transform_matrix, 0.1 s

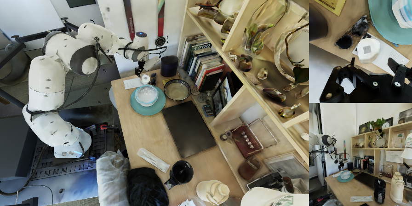R 473 453 74, -1 0 -100, -80 -60 1, 88. Camera 415 -328 954, 9 50 -86, 98 -18 0
matrix: 0.603 -0.798 -0.012 0.473 -0.798 -0.603 0.000 0.453 -0.008 0.010 -1.000 0.074; gripper: 0.088

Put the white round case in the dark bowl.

matrix: 0.595 -0.803 -0.007 0.474 -0.803 -0.595 0.006 0.450 -0.008 0.002 -1.000 0.042
